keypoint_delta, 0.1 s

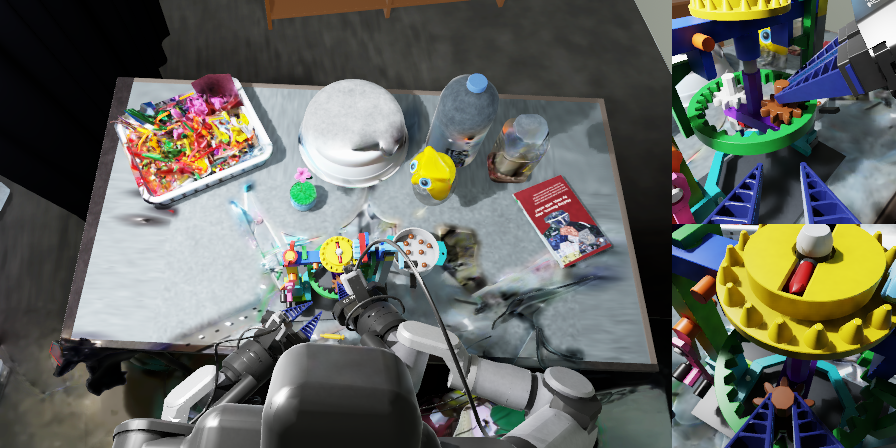R 36 1129 355, -44 56 70, 85 -1 53, 14. L -26 1143 296, 68 23 70, 72 0 -70, 29. Camera 1326, 2 91 40, 100 -2 0

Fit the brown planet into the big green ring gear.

R500504499513501508489501493 L500500500503500497497500503
